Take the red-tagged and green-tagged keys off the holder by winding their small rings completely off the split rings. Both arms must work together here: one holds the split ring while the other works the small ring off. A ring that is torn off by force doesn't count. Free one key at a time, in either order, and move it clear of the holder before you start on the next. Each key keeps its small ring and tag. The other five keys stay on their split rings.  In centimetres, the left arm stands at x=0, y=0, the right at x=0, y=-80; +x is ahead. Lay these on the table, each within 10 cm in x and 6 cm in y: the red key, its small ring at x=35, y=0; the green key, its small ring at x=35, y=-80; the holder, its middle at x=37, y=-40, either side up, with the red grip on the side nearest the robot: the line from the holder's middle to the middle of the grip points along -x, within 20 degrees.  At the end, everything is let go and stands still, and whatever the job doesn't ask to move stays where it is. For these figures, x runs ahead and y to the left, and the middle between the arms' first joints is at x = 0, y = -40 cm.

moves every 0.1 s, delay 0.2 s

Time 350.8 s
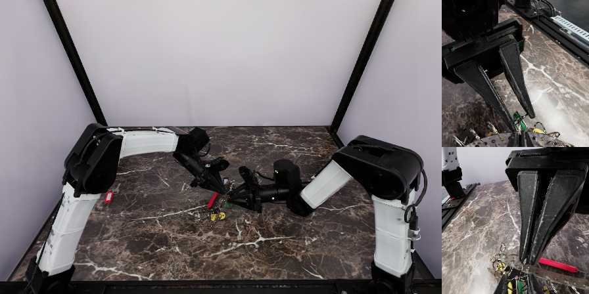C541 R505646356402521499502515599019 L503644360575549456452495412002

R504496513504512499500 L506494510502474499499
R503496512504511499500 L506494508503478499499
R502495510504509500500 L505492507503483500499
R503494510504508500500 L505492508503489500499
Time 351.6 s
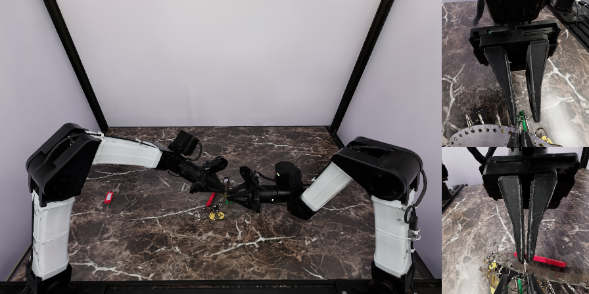C541 R505646359403521509511510599019 L502644362584550480480494402002

R502495504502504500500 L504493502505497500499
R502495504501504500500 L504493501505497500499
R502495504501504500500 L504493501505497500499
R502495503501504500500 L504493501505497500499
R502495503501504500500 L504493501505497500499
R502495503501504500500 L504493502505497500499
R502495504501504500500 L504493501505497500499
R502495504501504500500 L504493501505497500499
R502496504509502499500 L504493501505497500499
R502496504516501498500 L504493501505497500499
R502497504523500497500 L504493501505497500499
R502498505527499497500 L504493501505497499499
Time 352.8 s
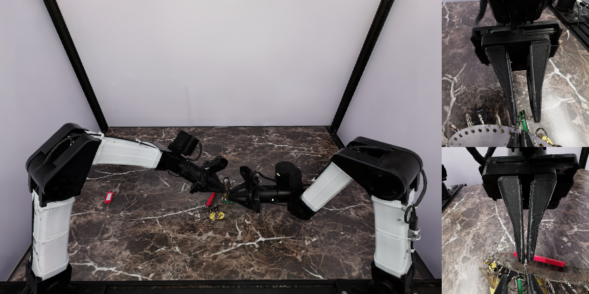C541 R506646359403520509511509599019 L502644363584550480480494402002

R502498505529499496500 L504492501505497499499
R502499505530498496500 L504492501505497499499
R502500505531498496500 L504492501505497499499
R501500505531498496500 L503493500504497500499
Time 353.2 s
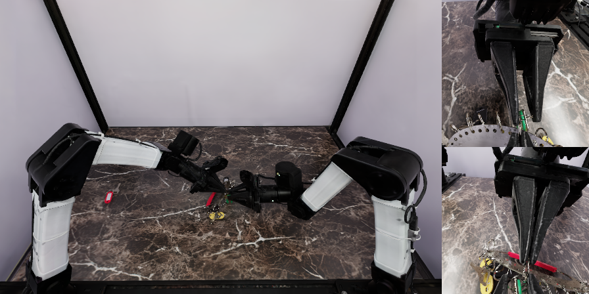C541 R506646359403520510507488599019 L502644363584550480481494402002

R501500504524499497500 L503493500504497500499
R501500503517500497500 L503493500504497500499
R500500503511501498500 L503493500504497500499
R500500503508501499500 L503493500504497500499
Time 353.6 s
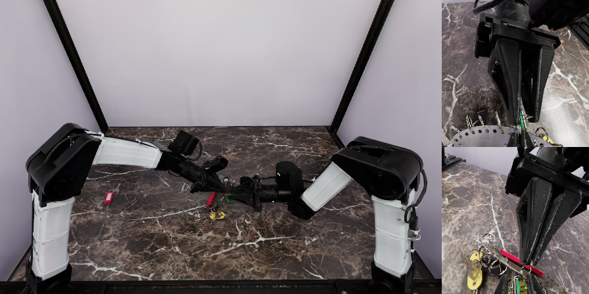C541 R506646360403521511503467594019 L503644363584550481481495402002

R500500502506501499500 L503493500504497500499
R500500502505502499500 L503494500504497500499
R500500502505502499500 L503493500504497500499
R500500502504502499500 L503494500504497500499
